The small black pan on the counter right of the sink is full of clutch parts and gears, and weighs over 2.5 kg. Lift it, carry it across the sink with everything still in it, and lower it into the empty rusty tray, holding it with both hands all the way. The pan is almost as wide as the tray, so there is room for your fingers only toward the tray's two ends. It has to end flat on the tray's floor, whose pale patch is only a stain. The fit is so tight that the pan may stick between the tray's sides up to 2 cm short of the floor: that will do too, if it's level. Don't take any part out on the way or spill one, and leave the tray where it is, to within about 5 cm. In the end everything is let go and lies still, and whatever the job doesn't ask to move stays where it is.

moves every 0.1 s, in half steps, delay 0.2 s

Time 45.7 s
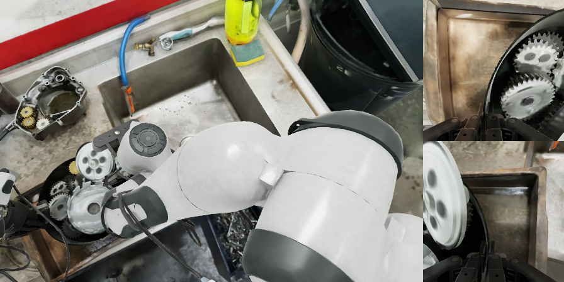C567 R440723321466593512578521559007e528584268 L394722286523597503581479555005e420570219

R433456454500492506493 L506462546508504501495
R433456454500492506493 L506462546508504501495
R433456454500492506493 L506462546508504501495
R433456454500492506493 L506462546508504501495
R423460453500492506493 L511466554509506499495
R414466450499492508493 L519470561509508497495
R410478453499490508493 L520484566509510497495
R407490456499490508493 L519498568509510497495
R407506456501490511493 L521514570509508497495
R409518457501490511493 L524528572512506496495
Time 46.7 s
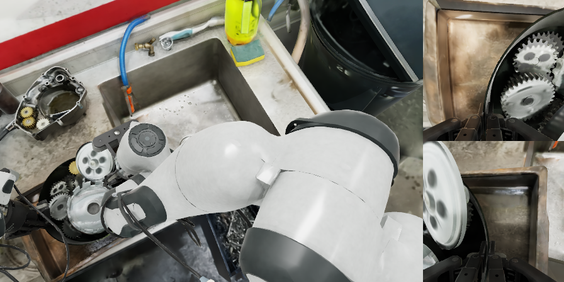C567 R439724322466593512578521558007e527585269 L393724287523597502582480554005e418570222

R412522455502490511493 L529534569512506496495
R412522454502488511493 L534534568512504496495
R413514452502488511493 L536526567512504496495
R413504452502488511493 L539516566512504496495
R411494451502488511493 L537506565512504496495
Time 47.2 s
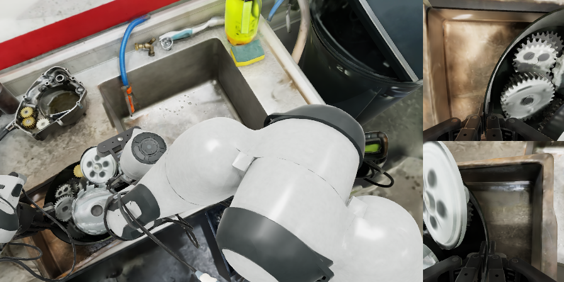C567 R439736322466593513579521557007e522591275 L392736288523597503582479553005e412573234

R411486451502488513493 L537498565514504496495
R411480451502486513493 L538492563514502496495
R411478451500486513493 L538488561512502496495
R414474450501486511493 L538484563512502496495
R414472450501488511493 L538482563512502496495
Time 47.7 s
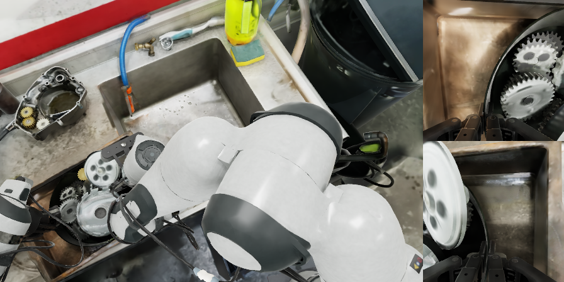C567 R438743322466593513579521558007e519596279 L392743288523597504582479553005e408576244

R414470450501488511493 L540480564512504496495
R414468450501488511493 L540480564512504496495
R414468450501488511493 L540480564513504494495
R416470448501486511493 L540482562513502494495
R416474448501486511493 L541484560513502494495
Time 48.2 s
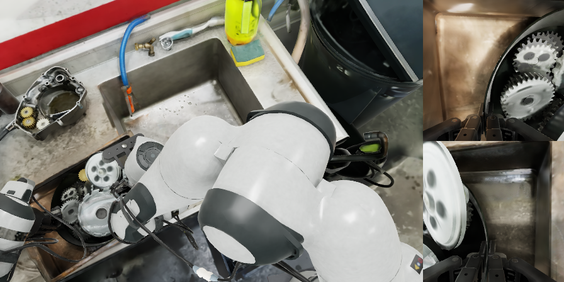C567 R438745322465593513579521558007e518598280 L392745288523597504582479553005e407578246

R417476447501486511493 L541486560510504495495
R420484443499488510493 L542488556508504494495
R422490442497488509493 L543492555506504494495
R426498439496488507493 L544498551504504493495
R428508438496488507493 L545504549504504493495
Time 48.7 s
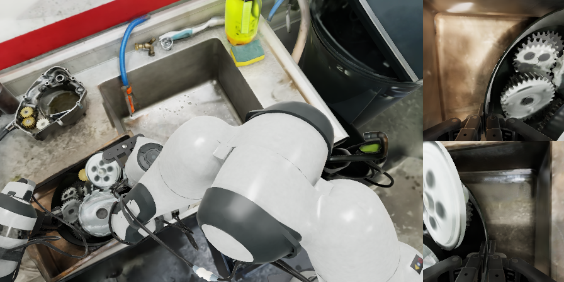C567 R438745323465593514579521558007e517598281 L392745288522597505582479553005e407578247

R428506438496486507493 L545504549504504493495
R428506438496486507493 L545504549504504493495
R428506438496488507493 L545504549504504493495
R428506438496488505493 L545504549504504493495
R428506438496488505493 L545504549504504493495
R428506438496488505493 L545504549504504493495
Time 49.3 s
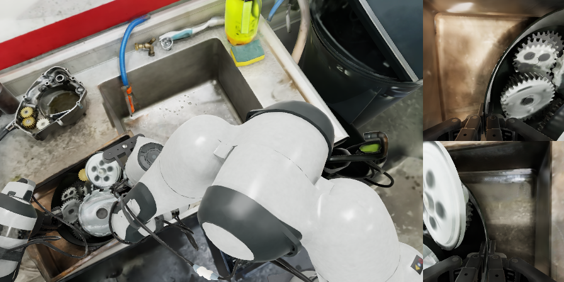C567 R438745323465593514579521558007e518598281 L392745288522597505582479553005e407578247

R428506438496488505493 L545504549504504493495
R428506438496488505493 L545504549504504493495
R455508459497492503493 L530502531504502495495
R482508483497496501493 L514502513503502497495
R491504490499496502514 L508500509501500498514
R497498497500498500509 L501498503500500500511
R503492497500498500509 L500492500500500500511
R507488492 L499488496
R511482485 L501478496
R518474483 L504468495502500501500
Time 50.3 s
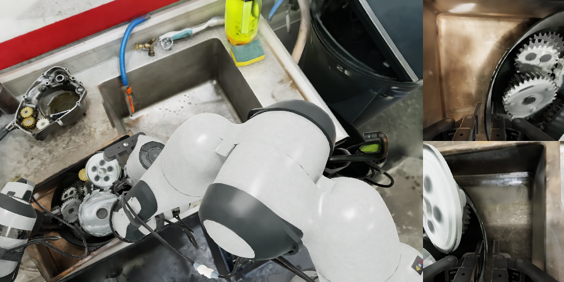C567 R438745324464592515579522557015e519598281 L391745288522597505582479554016e407578247

R526454479 L504446495
R536438474 L503428491
R542418468 L497404484504500499500
R549406462497496495500 L494390479507500498500
R551400456497496495500 L491380478506500500500
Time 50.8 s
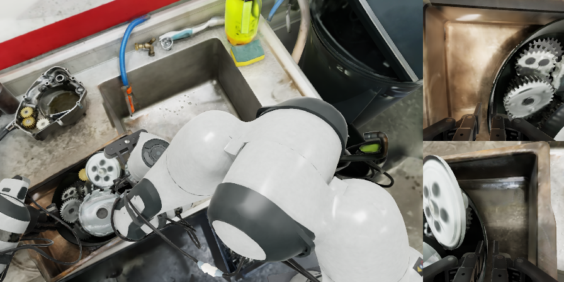C567 R440738325463591516579522557016e523593279 L389740289521598504582480554016e410575240

R551398450496496494500 L491378476
R544410450495498496520 L492390478504502499520
R539424452493498496520 L491406482503502499520
R529448457493500496536 L496432482501502498537
R519466462493498496523 L497454484498504499523
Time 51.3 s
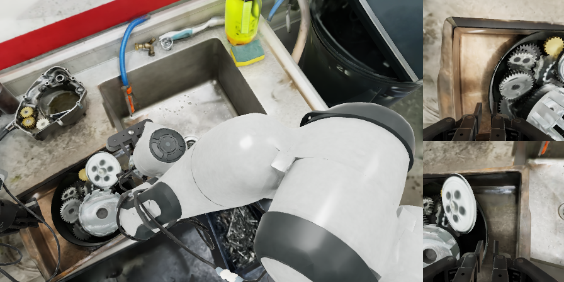C567 R447720323463591517579521558030e533582270 L385721289522597506581478554030e417570221

R512486466493500496517 L501474485498504499518
R505496468493500496506 L502484488498502499505
R504502470493500496500 L501490490
R502502469493500496500 L501490492
R502502469493500496500 L501490492
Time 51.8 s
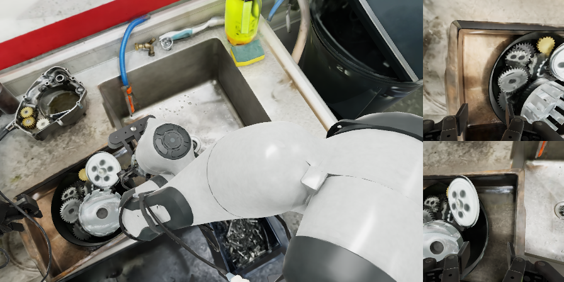C567 R449716322463591517578521558053e537578265 L385716288522597506582478554054e420570214

R501502471493500496500 L501490492
R500498475 L500490494
R500496481 L499490496
R501496490 L501492498
R503498497 L502496501
